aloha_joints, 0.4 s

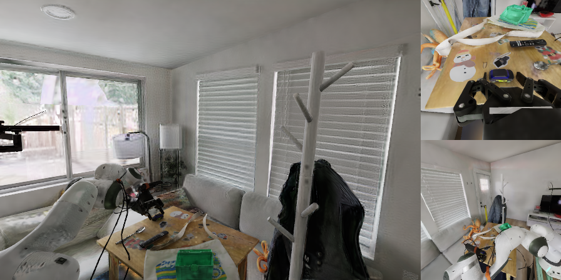R joints 38 56 11 -55 -49 70 -46, 582 303 18, 6 -81 -58, -100 -8 0, 82. Camera -48 -728 622, 70 70 -13, 71 -71 3
[0.668, 0.973, 0.195, -0.952, -0.857, 1.229, -0.809, 0.93]

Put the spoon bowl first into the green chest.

[0.664, 0.966, 0.200, -0.911, -0.834, 1.199, -0.787, 1.00]
